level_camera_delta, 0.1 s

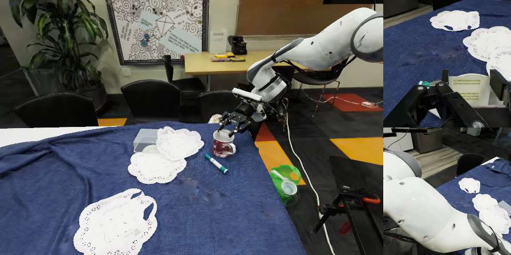R 135 460 648, -69 33 -64, -67 3 74, 57. Camera 579, -1 56 83, 100 2 0

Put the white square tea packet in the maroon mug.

R496518509503499501478
